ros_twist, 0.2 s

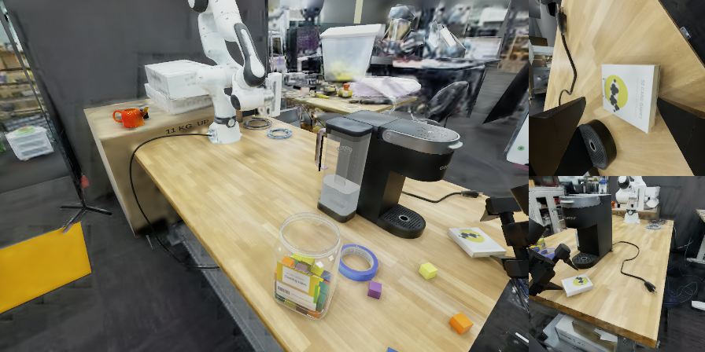R 283 -87 54, 57 -36 -73, -67 31 -68, 86. Camera 94 657 541, 78 -38 -50, -45 -89 -2

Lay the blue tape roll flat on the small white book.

twist: {linear: {x: -0.059, y: 0.093, z: 0.110}, angular: {x: 0.04, y: 0.43, z: 0.43}}
gripper: {position: 0.086}
